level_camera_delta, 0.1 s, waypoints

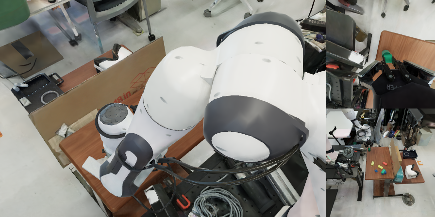R -117 913 424, 0 100 0, -83 0 56, 29. Camera 972, 0 79 61, 100 0 0

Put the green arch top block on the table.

R502477500499500500471
